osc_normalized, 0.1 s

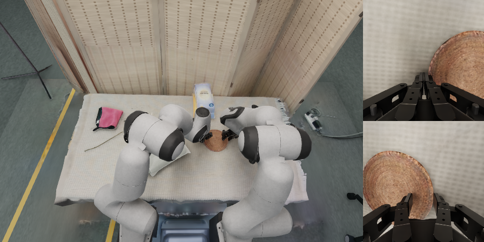R 499 -220 25, -5 27 -96, 17 -95 -27, 36. L 472 -64 20, 2 -10 -99, 18 -98 10, 1. Camera -110 48 1203, 52 2 -86, 8 -100 3

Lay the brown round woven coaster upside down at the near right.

[0.000, 0.005, 0.018, 0.031, 0.004, 0.000, 0.17, 0.000, 0.000, 0.000, 0.000, 0.000, 0.000, 1.00]
